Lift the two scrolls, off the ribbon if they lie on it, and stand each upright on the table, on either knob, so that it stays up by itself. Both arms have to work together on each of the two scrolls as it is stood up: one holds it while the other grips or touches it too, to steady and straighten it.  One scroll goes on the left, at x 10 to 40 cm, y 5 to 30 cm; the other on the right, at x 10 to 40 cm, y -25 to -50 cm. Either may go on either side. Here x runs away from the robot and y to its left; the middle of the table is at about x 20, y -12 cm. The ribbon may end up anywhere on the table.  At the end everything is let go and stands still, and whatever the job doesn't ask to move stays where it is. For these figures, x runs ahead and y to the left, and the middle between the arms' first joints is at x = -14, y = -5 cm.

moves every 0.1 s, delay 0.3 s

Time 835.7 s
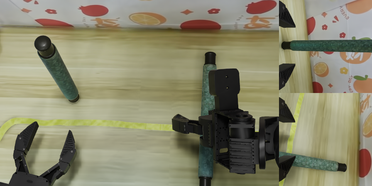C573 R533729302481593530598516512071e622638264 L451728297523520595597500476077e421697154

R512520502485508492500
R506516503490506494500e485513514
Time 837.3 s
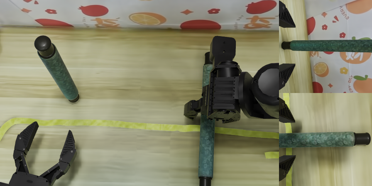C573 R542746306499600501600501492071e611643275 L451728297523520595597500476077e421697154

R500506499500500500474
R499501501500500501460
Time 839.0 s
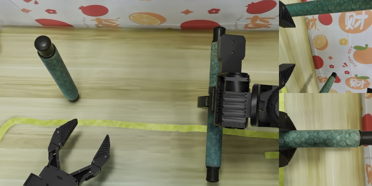C573 R545728312501596527600501496033e620641267 L476727297547520586588500452077e417701162

R509468520524496501490 L554496526501520500500
R509473524524496501490 L554496528501517500500
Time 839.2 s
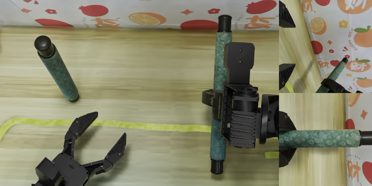C573 R547719316499587549600501501033e625642261 L490727301565521573575499434077e415707175

R509478526523497501490 L554496529501514500500
R509486527523497502490 L554498530500509500500
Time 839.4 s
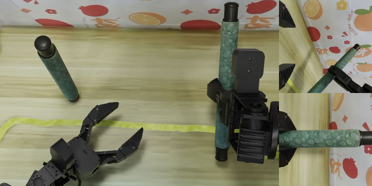C573 R548711321497576565600501504033e629642257 L501727306575521563564500423077e416711188

R509492529523497502490 L554499530500506500500
R511501525522499502490 L554499529500504500495
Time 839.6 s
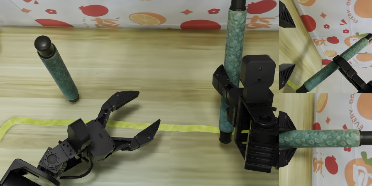C573 R550706326495566575600500506033e631644253 L509726310580520557558500419077e419714197

R510505522523499502490 L553500530500501501495
R508513511522499502490e491530508 L553501530500500500495
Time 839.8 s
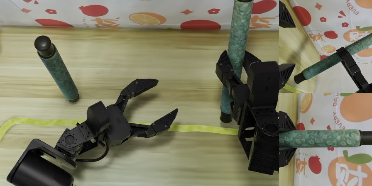C573 R551701335491547588600501510033e632647251 L523726318583520552553500415077e427717210

R507517504522500502490e486535511 L553501529
R505520499517501502490 L546502526e524487541
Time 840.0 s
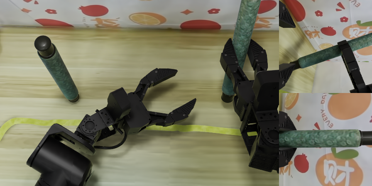C573 R553700339490533594599501510033e632650251 L531726323583520551552500415075e433717216

R501519498513500501490 L539501523e516484539
R500510500507500500490 L529504517
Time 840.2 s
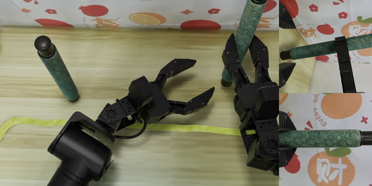C573 R555701342489511599599501511033e629657253 L544726331583520551552500415072e443716226

R500506500 L524502511
L511502506
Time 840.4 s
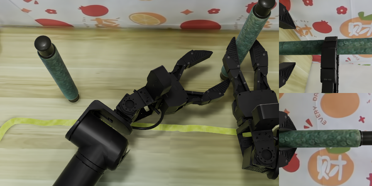C573 R555704341489500599599501511033e626662256 L552726336583520552553500415072e447714233

R499498500 L504501502e497496508
R499498500 Le495497506
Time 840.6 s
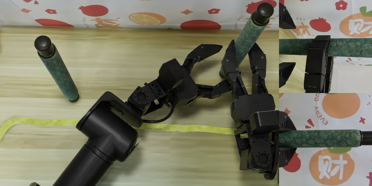C573 R555706341490500599599500510033e625664257 L557726338584520551552500415072e450712237

hold
hold
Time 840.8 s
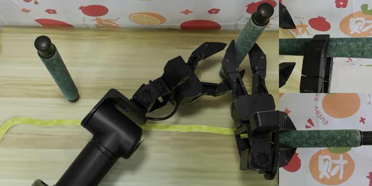C573 R555706341490500599599500510033e625664257 L557726339584519551552499415072e451711238

hold
hold
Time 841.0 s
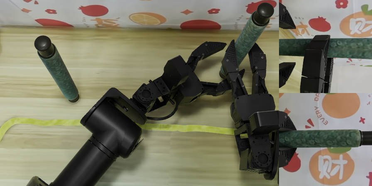C573 R555706341490500599599500510033e625664257 L557726339584520551552500415072e450711239

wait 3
R500500500 L500500499500500500460
R500501500 L500500499500500500460
L500501499500500500468e491495507
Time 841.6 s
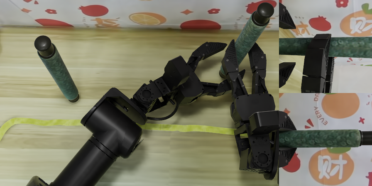C573 R555706341490499599599500510033e625664257 L557727339584520551552500415072e450711239

L500502500500500501487e488494510
R500502500 L499503500501501502495
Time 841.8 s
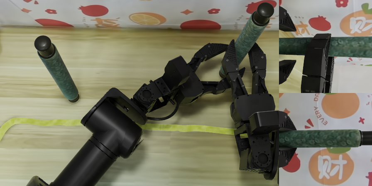C573 R555706341489499599599500511033e625664257 L558726339584520551552500415043e449711239

R500503500 L499503500
R500505500 L499505500
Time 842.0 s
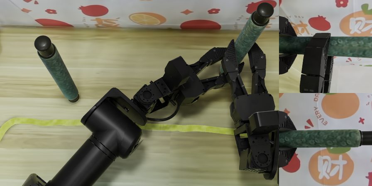C573 R555706341489499599599500511033e625664257 L558727338584520551552501414033e448710240

R500506500e500508496 L500506500e492494508
R500507500e500508495 L500507500499499500507e490493510
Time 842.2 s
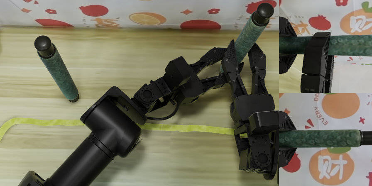C573 R555706341489499599599500511033e624664257 L558727338584520551552501414033e448710241

R500507500 L499507500
R500507500 L499507500
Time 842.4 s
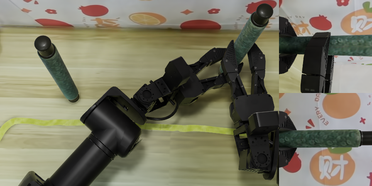C573 R555707341490499599599500510033e624666256 L558728339584520551552500414033e447709242

R500500500 L500500500
R500500500500500500490 L500500500500500500500
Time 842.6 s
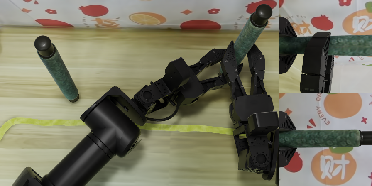C573 R555708341490499599599501510033e624667256 L558729339584520551552501415033e446709243

hold
hold
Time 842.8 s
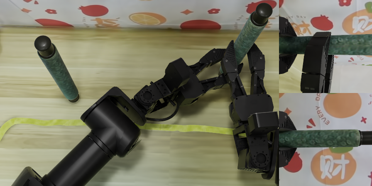C573 R555708342490498599599501510033e624667256 L558729339584520551552501415033e446708243

R500503500 L500503499
R500505500 L500505500
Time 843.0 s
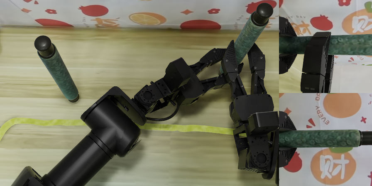C573 R555708342490498599599501510033e624667256 L558729339584520551552501415033e446708243

R500500500 L500500500
R500500500
